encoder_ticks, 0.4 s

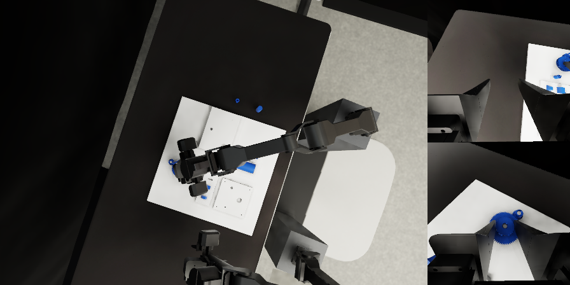R joints 37 141 113 -21 1 0, 503 125 38, 53 39 -75, 59 -80 1, 29. L joints 15 83 59 -31 0 0, 359 347 136, 55 15 -82, 26 -97 0, 50. Camera 414 40 1196, 2 -4 -100, -93 -38 0
2469,3655,3336,1811,2056,2047,29,2224,2990,2715,1696,2051,2049,50

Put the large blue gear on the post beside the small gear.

2468,3661,3336,1811,2053,2046,19,2224,2990,2715,1696,2051,2049,50
